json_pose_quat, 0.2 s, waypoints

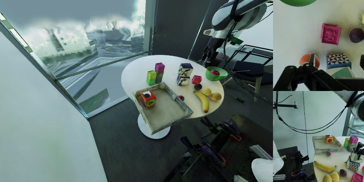R 550 -307 187, -2 1 -100, -68 73 2, 80. Camera 311 446 516, 59 -37 -72, -54 -84 -1
{"arm": {"position": [0.550, -0.307, 0.187], "rotation": [0.006, 0.368, -0.930, -0.006], "gripper": 0.080}}

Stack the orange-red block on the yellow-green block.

{"arm": {"position": [0.533, -0.314, 0.118], "rotation": [0.000, 0.303, -0.953, 0.000], "gripper": 0.081}}
